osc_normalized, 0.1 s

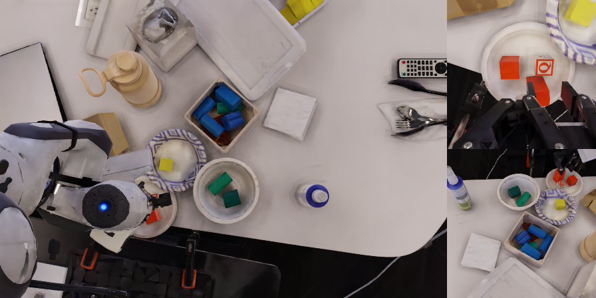R 268 12 92, -2 -2 -100, 38 -92 2, 36. Camera 338 -153 1177, 8 1 -100, 17 -98 0

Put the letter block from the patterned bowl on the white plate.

[0.013, -0.005, 0.030, 0.003, -0.006, -0.003, 0.17]
